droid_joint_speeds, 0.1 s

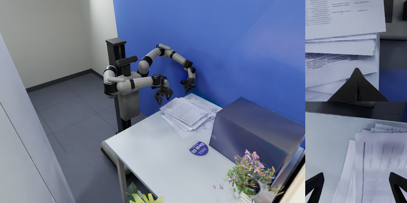R joints -92 27 -63 -105 6 -28 -92, 367 86 133, 1 -1 -100, -14 99 -1, 89. L joints -71 108 -65 -113 30 -8 -79, 340 358 83, 3 -41 -91, -100 -5 -1, 0. Torso joints 360. Base. Camera 1220 -720 933, -64 52 -56, 63 77 0

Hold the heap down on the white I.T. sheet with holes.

[0.00, 0.00, 0.00, 0.00, 0.00, 0.00, 0.00, 0.01, 0.00, 0.00, 0.00, 0.00, 0.00, 0.00, 0.00, 1.00, 0.000, 0.049, 0.009, 0.00]
